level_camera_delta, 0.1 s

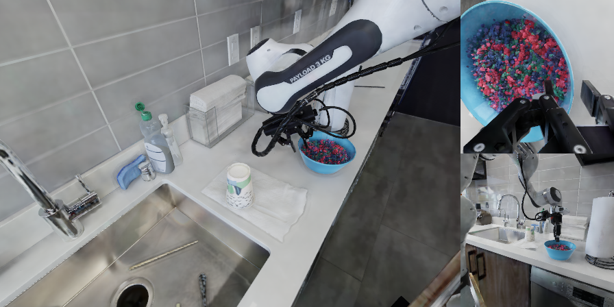R 205 467 574, 43 90 -6, -89 44 12, 36. Camera 700, -4 64 76, 100 5 0

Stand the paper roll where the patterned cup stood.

R489464504502499501512
